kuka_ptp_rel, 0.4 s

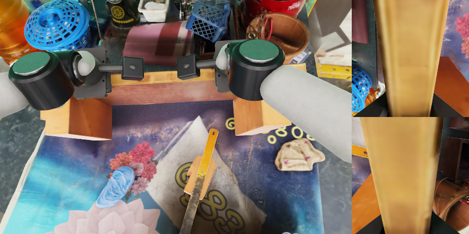R joints -66 39 -69 -97 -7 37 -58, 526 -116 233, 25 5 -97, 95 16 26, 27. L joints -56 49 -62 -117 -10 66 -58, 475 163 240, 25 4 -97, -95 -18 -26, 27. Camera 211 -89 727, 38 14 -91, 16 -98 -8

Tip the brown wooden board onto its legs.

R: PTP_REL {A1 0.89, A2 5.75, A3 -2.54, A4 -11.34, A5 1.25, A6 7.38, A7 10.72}
R: GRIP(0.0)
L: PTP_REL {A1 3.60, A2 4.97, A3 -0.42, A4 -9.07, A5 -1.50, A6 1.94, A7 9.44}
L: GRIP(0.0)
